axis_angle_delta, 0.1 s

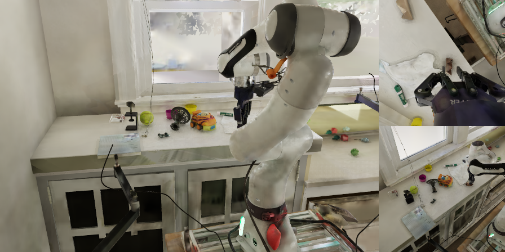R 367 -68 53, -1 0 -100, -72 69 0, 42. Camera -773 439 523, 91 -23 -36, -24 -97 0

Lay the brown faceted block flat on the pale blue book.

position: 0.1 0.0 -1.7; rotation: 0.01 -0.14 -0.99 0.4; gripper: 4.2
